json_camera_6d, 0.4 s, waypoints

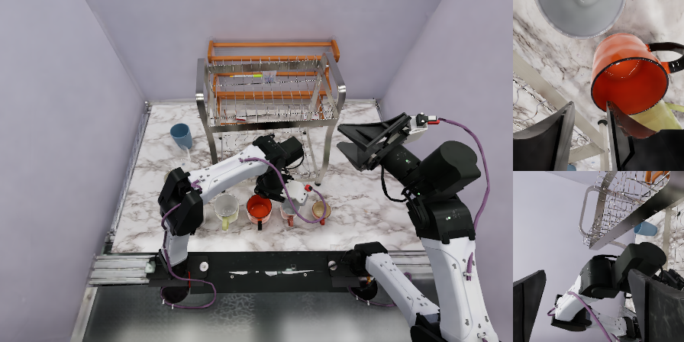R 205 -78 535, -58 -71 40, 28 30 91, 87. L 35 73 804, 16 57 81, -43 77 -46, 36. Camera 855, 0 -49 -87
{"right": {"position": [0.205, -0.078, 0.535], "rotation": [0.768, -0.639, -0.025, 0.275, 0.296, 0.915], "gripper": 0.087}, "left": {"position": [0.035, 0.073, 0.804], "rotation": [0.886, 0.276, -0.372, -0.434, 0.774, -0.461], "gripper": 0.036}}

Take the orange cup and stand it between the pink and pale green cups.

{"right": {"position": [0.205, -0.078, 0.535], "rotation": [0.769, -0.639, -0.025, 0.275, 0.295, 0.915], "gripper": 0.088}, "left": {"position": [0.031, 0.052, 0.769], "rotation": [0.879, 0.278, -0.386, -0.434, 0.802, -0.411], "gripper": 0.035}}
